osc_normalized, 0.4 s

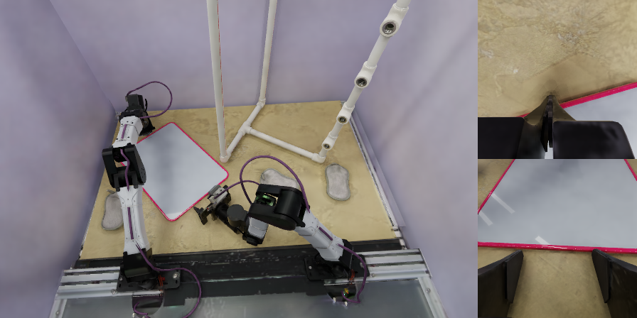R 265 132 17, 70 71 -6, 71 -70 -2, 89. L 621 405 18, 57 24 -79, 39 -92 0, 0. Camera -158 10 915, 56 -2 -83, -5 -100 -2

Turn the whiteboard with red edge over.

[0.037, 0.077, 0.198, 0.126, -0.097, 0.002, -1.00, 0.001, 0.009, -0.002, 0.003, -0.005, 0.004, 1.00]
